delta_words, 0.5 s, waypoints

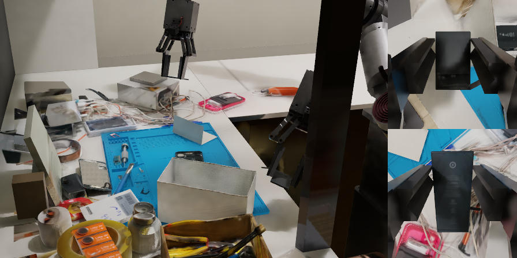R -58 429 1300, -15 94 -30, -91 -1 42, 38. L 169 465 800, -41 82 -39, -90 -29 33, 35. Camera 561, 0 42 91, 100 0 0

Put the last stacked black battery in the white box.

R right 0 close 6 L left 78 up 74 near 29 tipnear 3 ccw 7 tipleft 9 close 7
